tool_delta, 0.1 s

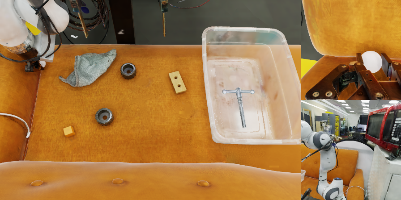R -430 654 501, -13 96 24, 1 24 -97, 35. Camera 674, 0 89 46, 100 0 0

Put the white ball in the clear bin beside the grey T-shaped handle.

R503494475500501500465
